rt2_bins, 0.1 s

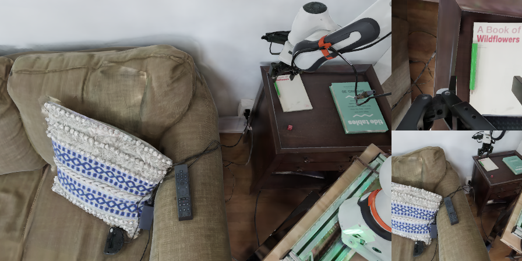R 524 -267 70, 0 0 -100, -52 -85 0, 70. Camera 209 473 965, 36 -31 -88, -65 -76 0

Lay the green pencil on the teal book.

0 128 128 129 128 128 128 52
